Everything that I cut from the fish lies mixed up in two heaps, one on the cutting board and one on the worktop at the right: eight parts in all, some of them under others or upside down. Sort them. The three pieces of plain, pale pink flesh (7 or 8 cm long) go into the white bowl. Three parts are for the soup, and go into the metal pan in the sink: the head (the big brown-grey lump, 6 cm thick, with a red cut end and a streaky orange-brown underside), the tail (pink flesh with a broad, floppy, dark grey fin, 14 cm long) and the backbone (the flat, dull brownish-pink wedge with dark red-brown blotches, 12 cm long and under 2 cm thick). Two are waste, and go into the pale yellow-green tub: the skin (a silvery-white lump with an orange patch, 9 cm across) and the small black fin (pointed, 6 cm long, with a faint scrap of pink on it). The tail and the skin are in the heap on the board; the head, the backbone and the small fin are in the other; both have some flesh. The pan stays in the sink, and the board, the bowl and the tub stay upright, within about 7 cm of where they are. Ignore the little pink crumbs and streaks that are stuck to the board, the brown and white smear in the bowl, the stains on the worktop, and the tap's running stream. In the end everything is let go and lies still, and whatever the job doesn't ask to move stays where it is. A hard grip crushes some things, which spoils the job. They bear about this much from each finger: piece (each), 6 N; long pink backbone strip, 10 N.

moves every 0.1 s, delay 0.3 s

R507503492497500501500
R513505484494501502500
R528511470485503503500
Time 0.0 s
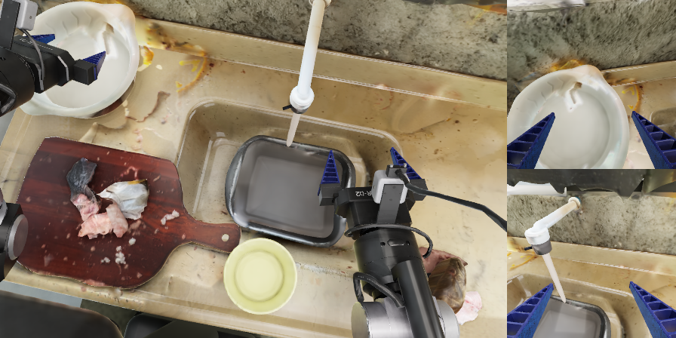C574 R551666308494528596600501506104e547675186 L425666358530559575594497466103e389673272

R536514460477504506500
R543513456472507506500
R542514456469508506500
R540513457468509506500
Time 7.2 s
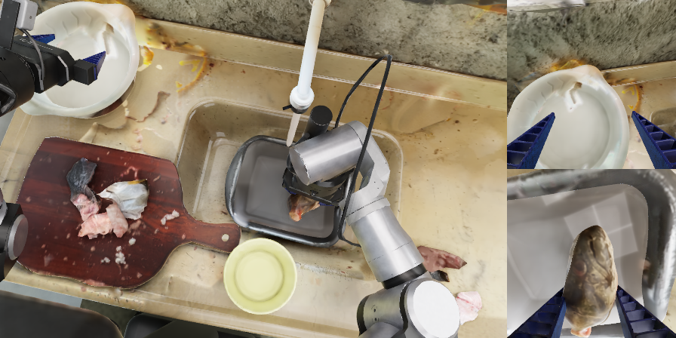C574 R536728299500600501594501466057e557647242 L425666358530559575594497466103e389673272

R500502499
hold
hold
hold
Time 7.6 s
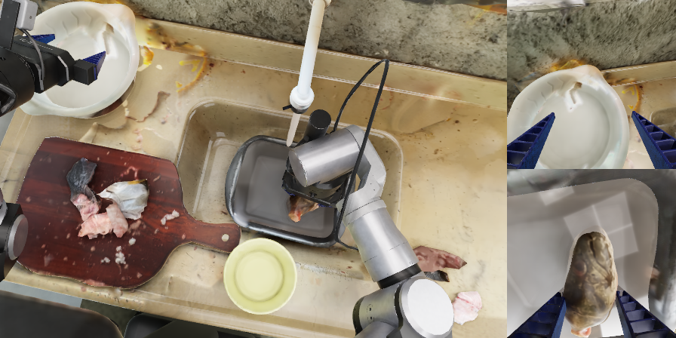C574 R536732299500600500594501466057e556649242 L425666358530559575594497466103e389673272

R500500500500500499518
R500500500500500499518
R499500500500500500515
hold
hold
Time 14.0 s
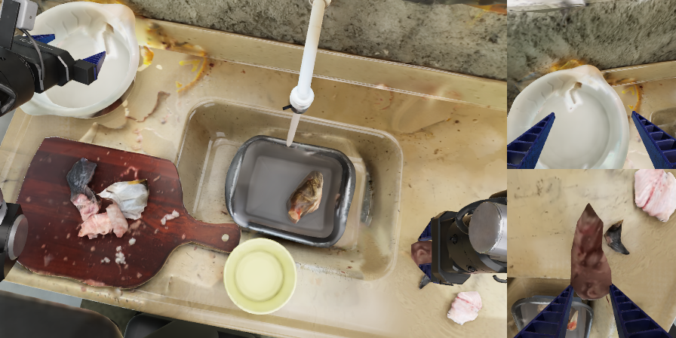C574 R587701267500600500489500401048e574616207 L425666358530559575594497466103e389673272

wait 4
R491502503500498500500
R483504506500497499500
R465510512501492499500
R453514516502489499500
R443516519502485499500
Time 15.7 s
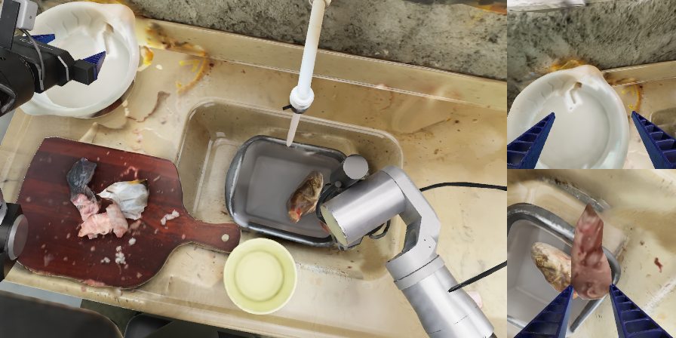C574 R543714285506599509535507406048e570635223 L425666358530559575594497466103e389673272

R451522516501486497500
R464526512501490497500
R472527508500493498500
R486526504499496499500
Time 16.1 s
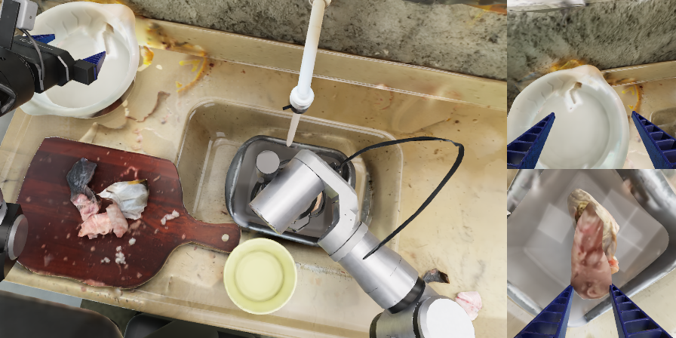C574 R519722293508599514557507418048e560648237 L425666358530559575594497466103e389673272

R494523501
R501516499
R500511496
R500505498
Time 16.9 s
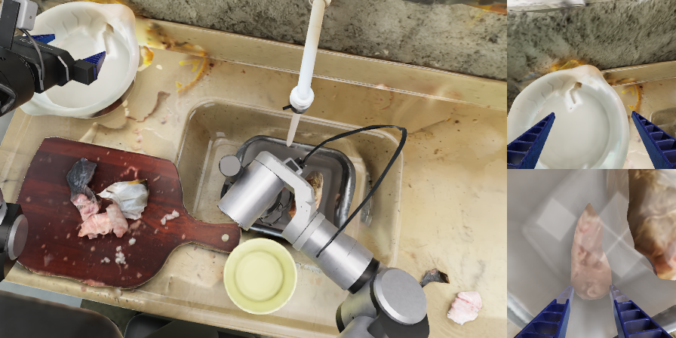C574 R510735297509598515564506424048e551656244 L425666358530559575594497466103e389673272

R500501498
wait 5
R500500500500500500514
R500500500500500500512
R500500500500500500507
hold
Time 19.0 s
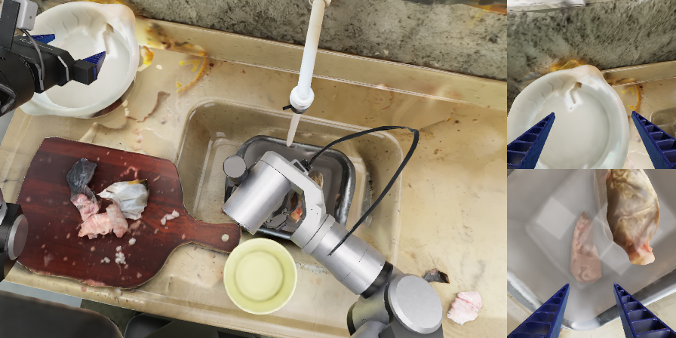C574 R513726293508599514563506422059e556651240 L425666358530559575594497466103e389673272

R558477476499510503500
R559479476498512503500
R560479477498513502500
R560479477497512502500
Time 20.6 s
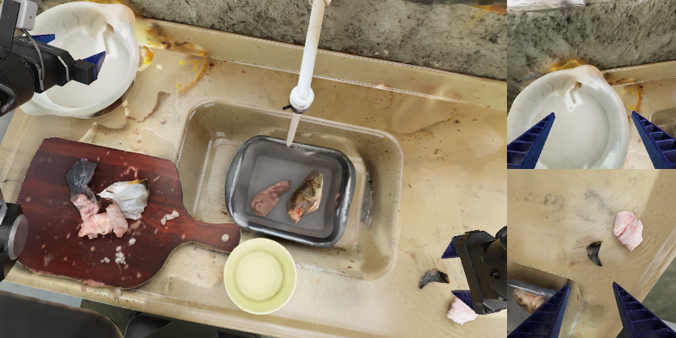C574 R596692256500600500518500402059e572604202 L425666358530559575594497466103e389673272

R500499501
hold
R501511500501499500488
R501523500501498500488
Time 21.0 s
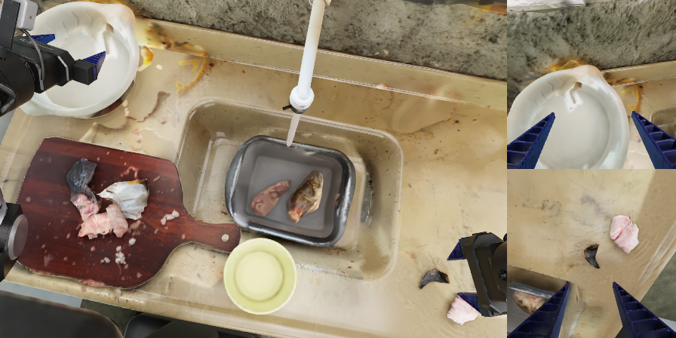C574 R597691256500600499517500402059e573606202 L425666358530559575594497466103e389673272

R500537496499497500493
R500544498499495500500
R498540499500497501500
R499531501
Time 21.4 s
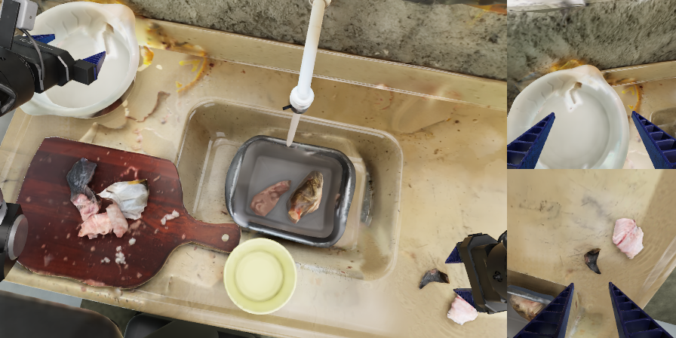C574 R598697256501600500519500402048e573609202 L425666358530559575594497466103e389673272

R501520500
R499514501
R500506502
R500502501
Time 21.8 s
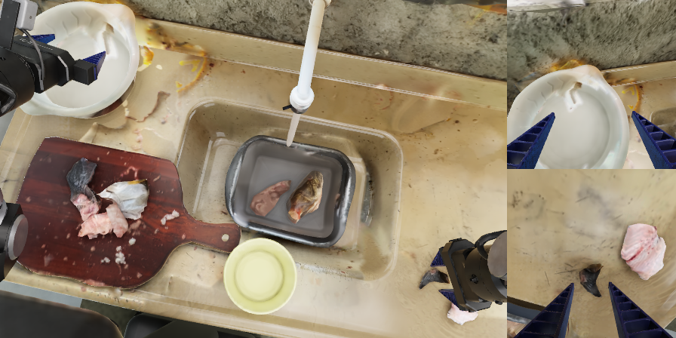C574 R598712255500600500522500403048e575619202 L425666358530559575594497466103e389673272

hold
hold
hold
R499500500500500500472
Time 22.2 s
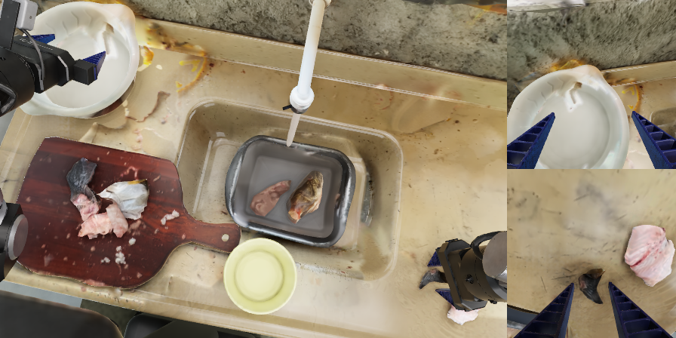C574 R598715255500600500522500403048e575621203 L425666358530559575594497466103e389673272

R499500500500500500472
R500500499500500500485
R500500499500500500494
R500500499500500500494
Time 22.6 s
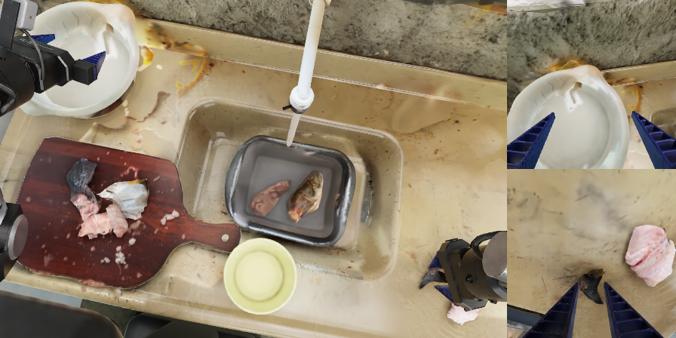C574 R598715256500600500522500403032e575621203 L425666358530559575594497466103e389673272

R500500500500500500494
R500493500500500500504
R500486500
R497476501
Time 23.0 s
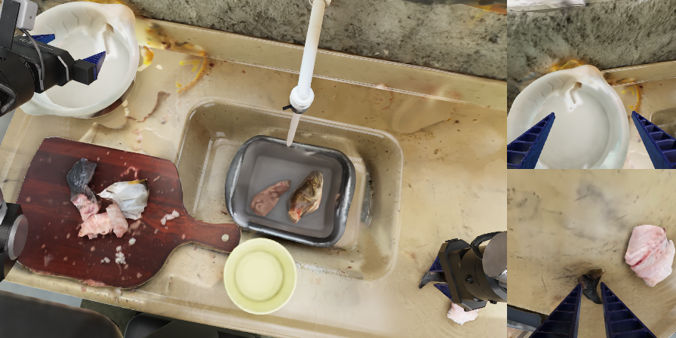C574 R598715255500600500522500403027e575620203 L425666358530559575594497466103e389673272

R493471500
R489474500
R486480500
R491491500
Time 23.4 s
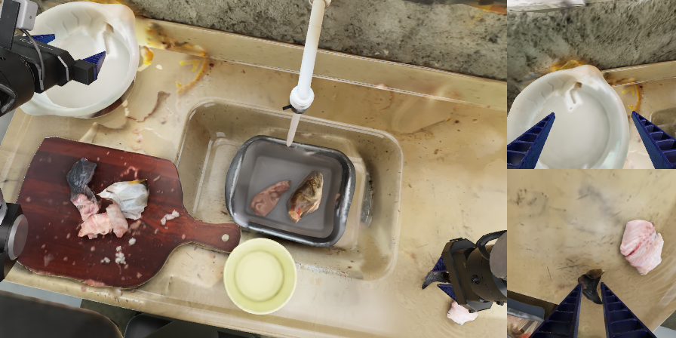C574 R597708255500600500522500402027e574615202 L425666358530559575594497466103e389673272

R498498500
hold
hold
hold
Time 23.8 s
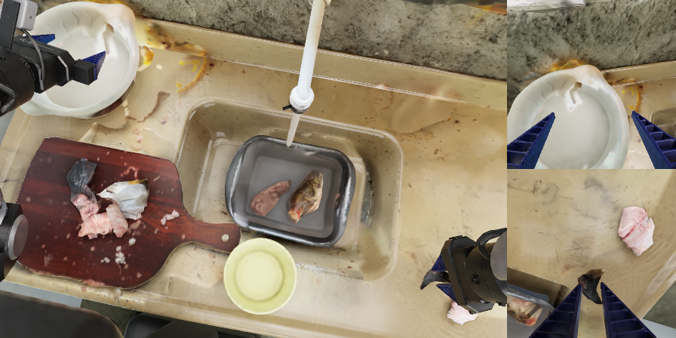C574 R593701255500600500522500403027e573607201 L425666358530559575594497466103e389673272

hold
R490495501
R482490501
R466481499
R453476498
R446472497498500500500
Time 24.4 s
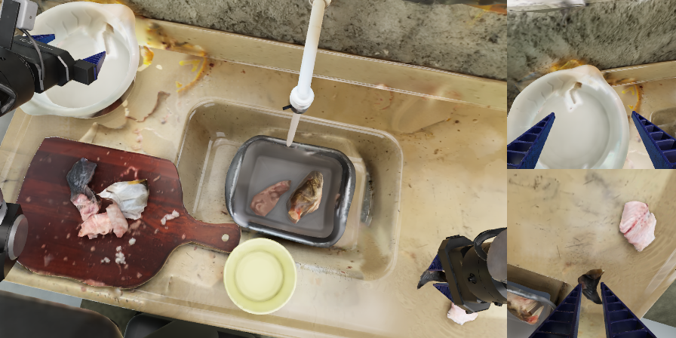C574 R590700256500600501522501402027e572603201 L425666358530559575594497466103e389673272

R442471498
R441470501
R441471500501500500500
R439475501
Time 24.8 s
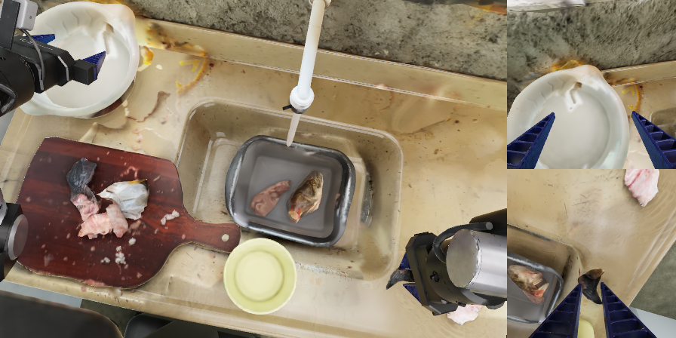C574 R571689256500600500520500402027e564585202 L425666358530559575594497466103e389673272

R437480501
R435490501500499500500
R435500500
R440518498
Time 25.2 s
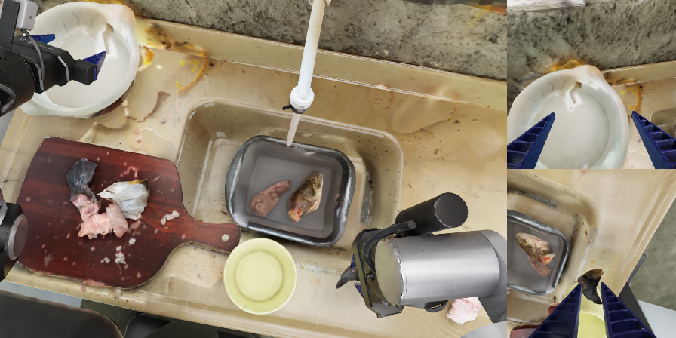C574 R546678256500600500518500402027e554573202 L425666358530559575594497466103e389673272

R445532498499499499500
R460545495
R473553495
R486550495
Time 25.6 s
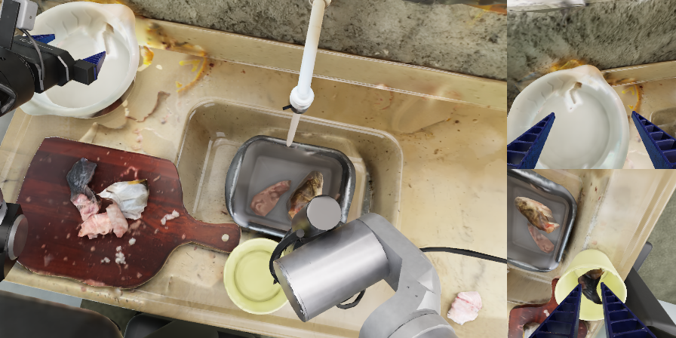C574 R520681257500600501517501401027e545567214 L425666358530559575594497466103e389673272

R495544495
R500534497
R502526498
R502515500
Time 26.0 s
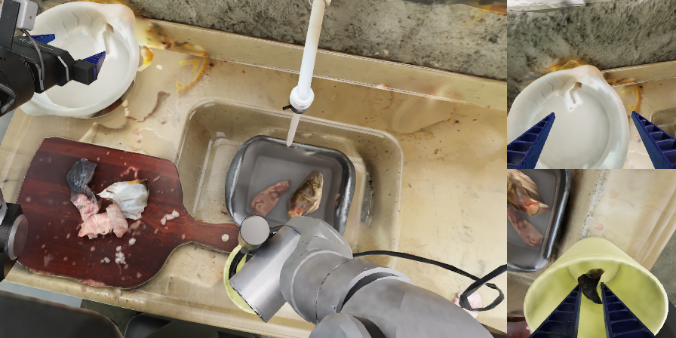C574 R510701257500600501518501402027e528567239 L425666358530559575594497466103e389673272

R502508500
R501504502
R500502501
hold
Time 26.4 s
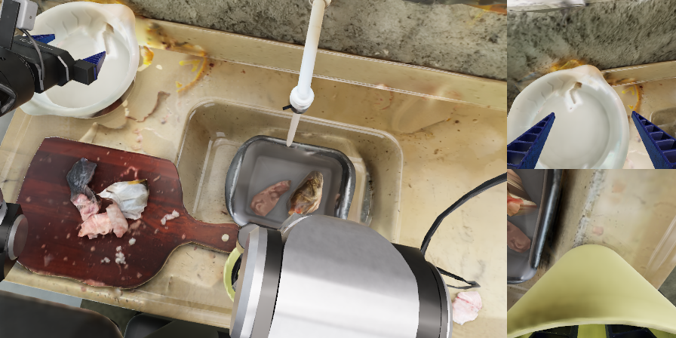C574 R510710256500600499518499402027e518573251 L425666358530559575594497466103e389673272

hold
hold
hold
hold
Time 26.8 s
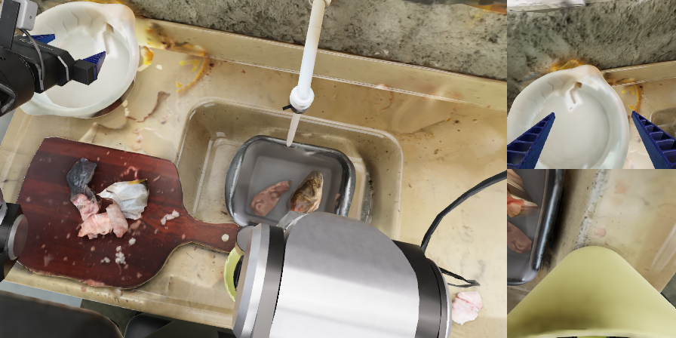C574 R510711257500600500518500402027e519573251 L425666358530559575594497466103e389673272

hold
R500501499500500500514
R500501499500500500512
R500500499500500500507
R500500498
hold
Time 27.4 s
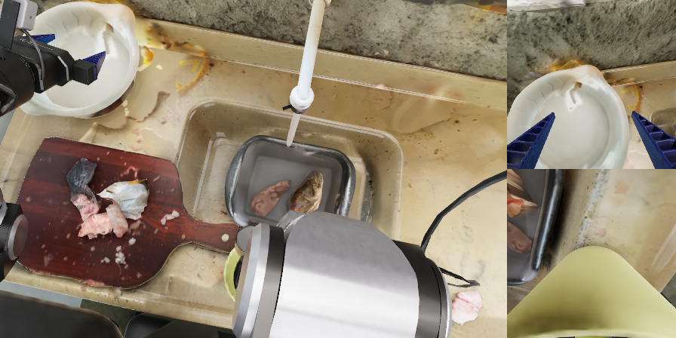C574 R510711257500600500518500402035e519573251 L425666358530559575594497466103e389673272

hold
hold
hold
R500490499
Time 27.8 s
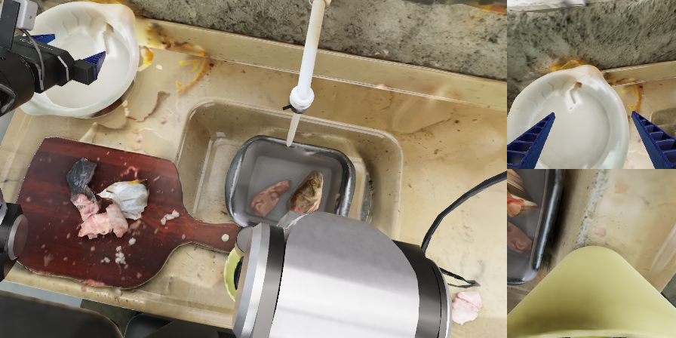C574 R510711257500600500517500402038e520573250 L425666358530559575594497466103e389673272

R500480499
R501460503501498501500
R505444504500497501500e565491432
R519443509501494501500
R535448513503491501500
R551465513502490501500
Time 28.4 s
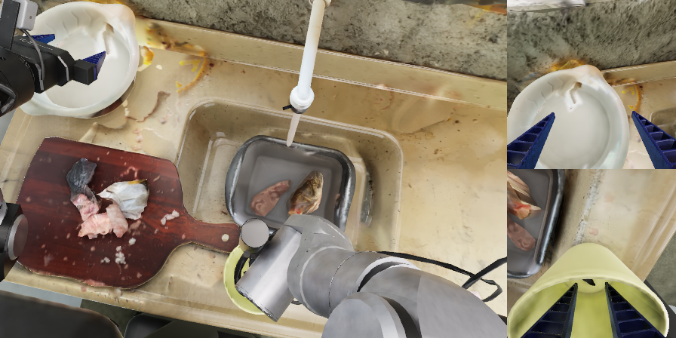C574 R512699255501600497519497402038e536570236 L425666358530559575594497466103e389673272

R560479514502489501500
R565490508501489500500
R566496503501488500500
R562501497501488501500e520533476
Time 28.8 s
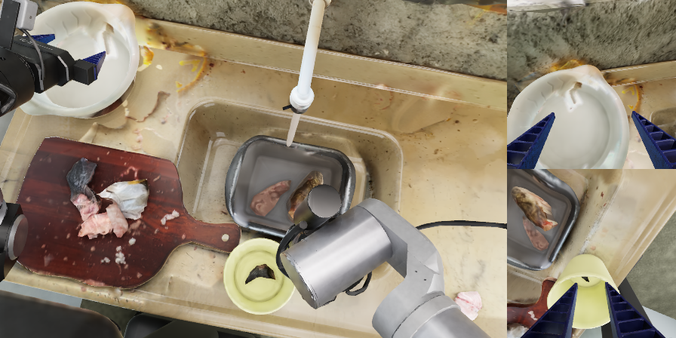C574 R529681258500600498534498406038e556576212 L425666358530559575594497466103e389673272

R537502498501494501500e508514487
R541504495500493500500
R558507488500487500500
R567510483500488500500
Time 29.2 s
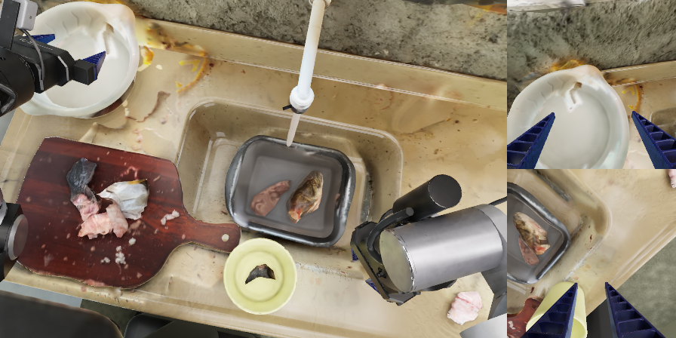C574 R553680258500600499550499414038e566589201 L425666358530559575594497466103e389673272

R566512480500489499500
R565513480501489499500
R561512481501491500500
R556511483500493500500
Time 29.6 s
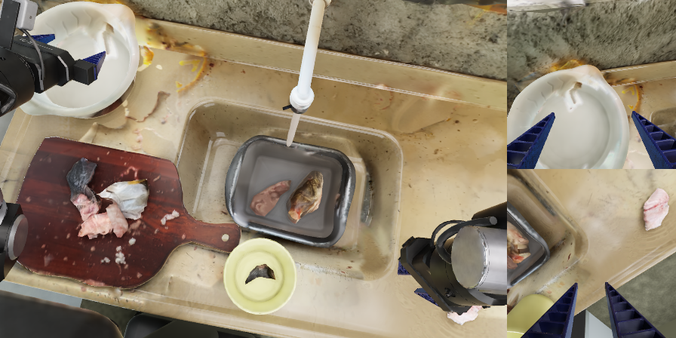C574 R576684252499600498566499425038e566588199 L425666358530559575594497466103e389673272

R547509485500495500500
R539508487500497500500
R528506491500498499500
R520504494
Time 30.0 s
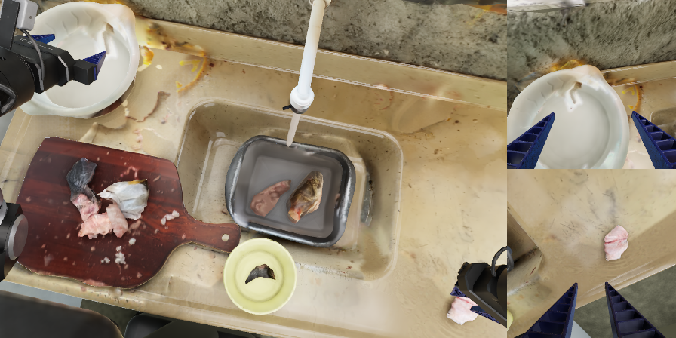C574 R600689245499600499577500436038e569594199 L425666358530559575594497466103e389673272

R511501497
R504500499
hold
hold
